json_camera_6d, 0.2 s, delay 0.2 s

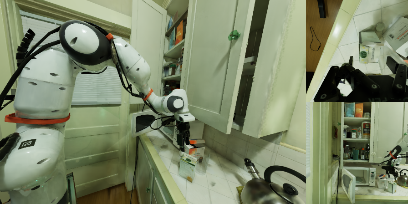R 192 271 524, 11 99 0, 62 -7 78, 81. Camera 496, 7 -99 -13
{"arm": {"position": [0.192, 0.271, 0.524], "rotation": [-0.779, 0.090, 0.620, 0.617, -0.067, 0.784], "gripper": 0.081}}

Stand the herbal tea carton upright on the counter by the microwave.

{"arm": {"position": [0.201, 0.273, 0.528], "rotation": [-0.788, 0.080, 0.610, 0.607, -0.065, 0.792], "gripper": 0.080}}
